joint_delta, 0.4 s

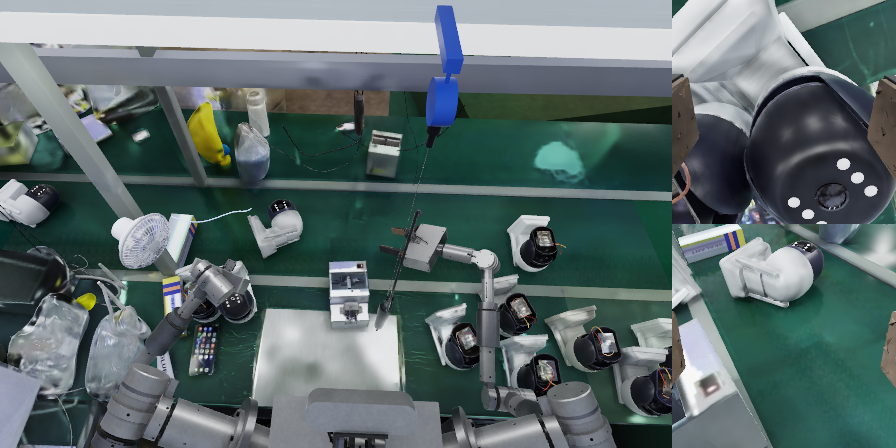R joints 123 -107 -64 -81 58 77 -58, 581 -114 260, 41 83 -38, 87 -48 -12, 78. L joints 66 90 -76 -119 -16 111 -21, 442 376 214, 36 2 -93, -32 -94 -14, 64. Camera -103 36 1376, 55 2 -83, 4 -100 1

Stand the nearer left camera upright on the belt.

L395407482638316475837499
